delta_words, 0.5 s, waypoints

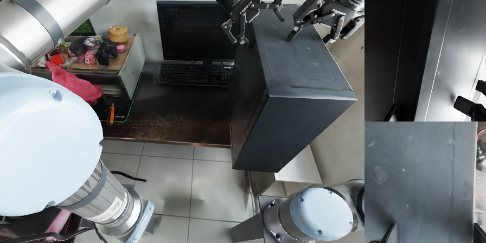R 315 296 457, -29 95 13, 95 30 -7, 88. L 218 278 477, 72 65 -25, 69 -71 12, 88. Camera 748, -3 82 58, 100 4 0

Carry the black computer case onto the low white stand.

R right 31 up 14 near 3 tipleft 1 L right 38 up 15 near 7 tipaway 0
